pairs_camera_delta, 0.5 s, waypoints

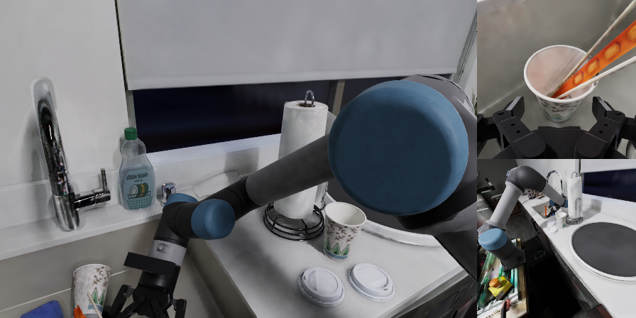R -192 356 539, -22 87 -44, -97 -14 20, 85. Camera 472, 5 -91 -41

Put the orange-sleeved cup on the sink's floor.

position x=+11 y=-110 z=-11 rotation rx=+0.7 ry=-0.2 rz=-0.6 grip=+1
